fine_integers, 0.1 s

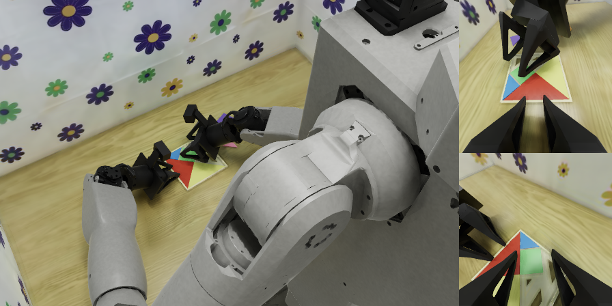R 503 121 33, 53 59 -61, 70 -71 -9, 59. L 460 192 17, 11 -82 -56, -99 -7 -8, 30. Camera -206 431 1068, 50 -31 -81, -53 -85 0
50282,12054,3302,-23439,-8974,-10916,5915,46028,19162,1741,16934,-16415,9774,3006

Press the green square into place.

49713,12521,3104,-23453,-8812,-10748,5942,45860,19204,1546,17027,-16366,9688,3056
